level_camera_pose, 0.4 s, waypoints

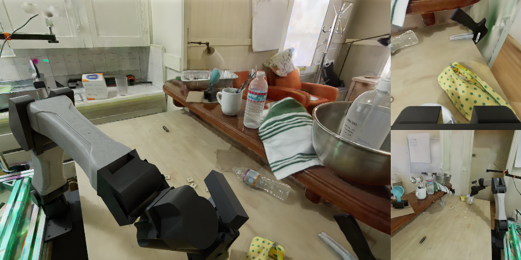R 64 398 231, 78 57 26, 29 4 -96, 7. Camera 488, 1 47 88, 100 -3 0
R516600308578557526529504404007

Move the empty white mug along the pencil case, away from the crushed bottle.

R514600310577557528530506405000
